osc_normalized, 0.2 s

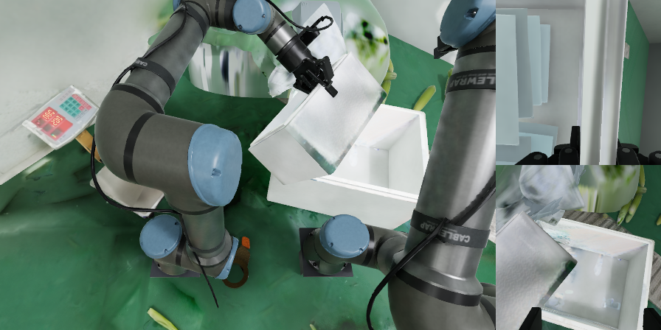R 286 -425 826, 47 -1 -88, 1 -100 1, 88. L 337 -210 654, -51 -71 -48, -26 -40 88, 24. Camera -194 17 1204, 49 -1 -87, 0 -100 0

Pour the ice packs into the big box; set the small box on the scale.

[0.000, 0.000, 0.000, 0.000, 0.000, 0.000, -1.00, 0.011, -0.072, 0.000, -0.023, 0.016, -0.002, 0.99]
